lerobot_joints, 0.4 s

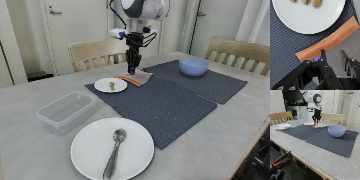R joints 1 54 1 -75 8 127 106, 730 54 49, -4 14 -99, 93 -35 -9, 30. Camera 194 504 324, 66 -59 -47, -65 -76 5
{"j1.pos": 1.4, "j2.pos": 54.1, "j3.pos": 0.8, "j4.pos": -75.4, "j5.pos": 8.4, "j6.pos": 126.7, "j7.pos": 106.5, "grip.pos": 34}

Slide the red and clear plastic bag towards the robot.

{"j1.pos": 0.8, "j2.pos": 50.6, "j3.pos": -1.9, "j4.pos": -82.3, "j5.pos": 1.1, "j6.pos": 132.5, "j7.pos": 116.5, "grip.pos": 34}
